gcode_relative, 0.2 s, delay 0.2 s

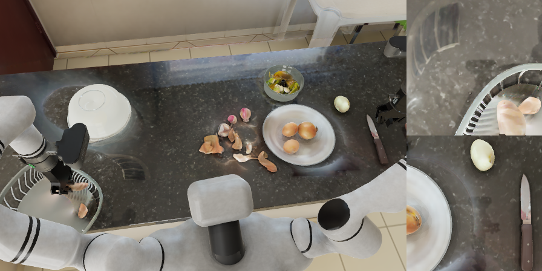R 273 -478 163, 0 -1 -100, -12 -99 1, 20. L 235 377 87, 0 0 -100, -99 17 0, 16. Camera -137 69 883, 52 -7 -85, -13 -99 0

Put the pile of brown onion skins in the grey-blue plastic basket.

T1 G91 G1 X0.0 Y0.0 Z0.0 A0.0 B0.0 C0.0 S20.1
T2 G91 G1 X-0.2 Y2.1 Z-7.9 A0.0 B0.0 C0.0 S0.0
